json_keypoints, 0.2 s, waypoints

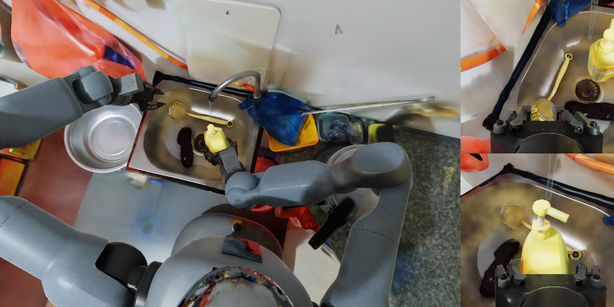R 405 142 23, 56 43 -71, 58 -81 -3, 72. L 483 340 125, 36 -31 -88, -88 -42 -21, 33. Camera 150 30 1061, 21 5 -98, 23 -97 0
{"right": {"points": [337.8, 90.6, 108.9, 378.0, 179.0, 24.7, 431.6, 104.2, 22.0]}, "left": {"points": [440.4, 376.7, 231.1, 459.7, 328.7, 119.6, 506.4, 350.9, 130.6]}}

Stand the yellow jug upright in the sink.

{"right": {"points": [339.2, 102.9, 77.4, 394.6, 178.1, -7.5, 435.1, 111.0, -4.3]}, "left": {"points": [440.5, 376.7, 231.1, 460.2, 328.9, 119.7, 506.1, 350.8, 130.6]}}
